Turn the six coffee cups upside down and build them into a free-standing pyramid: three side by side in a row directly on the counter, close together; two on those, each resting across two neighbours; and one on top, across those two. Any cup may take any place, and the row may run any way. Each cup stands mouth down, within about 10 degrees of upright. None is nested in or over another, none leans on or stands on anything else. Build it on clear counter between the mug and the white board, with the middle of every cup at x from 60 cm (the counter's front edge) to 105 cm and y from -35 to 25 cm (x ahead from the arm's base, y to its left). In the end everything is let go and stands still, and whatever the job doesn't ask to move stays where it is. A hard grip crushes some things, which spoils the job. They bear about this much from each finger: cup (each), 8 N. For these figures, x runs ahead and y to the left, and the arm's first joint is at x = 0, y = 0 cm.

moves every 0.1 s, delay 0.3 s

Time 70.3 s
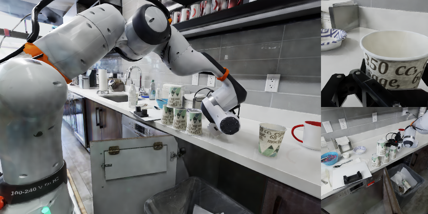C512 R589558472529513595596496471075e481474383

R459439475487494434500
R463454478491496451500
R459457476491496448500
R456466477490497445500
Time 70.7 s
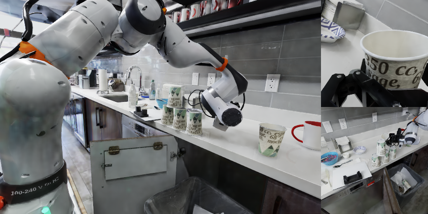C512 R586542470528508596579441482075e476466382

R461475480492497455500
R457476479491498449500e477467478
R455479480491498446500
R460483483493499453500
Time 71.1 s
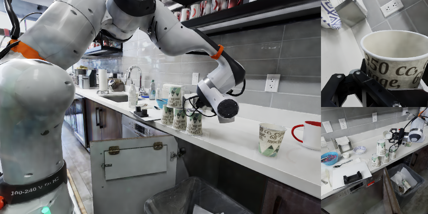C512 R580533466527504596544410491075e469458380

R457483482492499449500
R465487486495499462500
R463486487493500455500
R469488490496500466500
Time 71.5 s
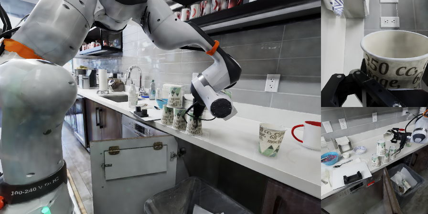C512 R571529462526500597495400502075e465452377

R464486490494501454500
R461486490493501448500
R465488490494502454500
R462488490493503448500
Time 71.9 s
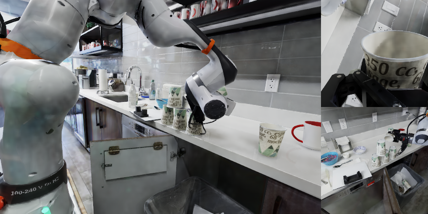C512 R565527460525497597455411509075e461449375

R454493492492504445500
R446496494491504440500
R441502497493504450500e483483482
R440506499495503461500e484484483
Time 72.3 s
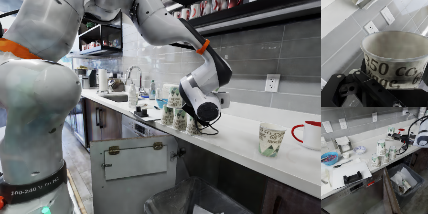C512 R558525459524493597418446516075e458446374

R450505498498502477500
R460503498500502487500
R472498498502501494500
R480495497503500497500
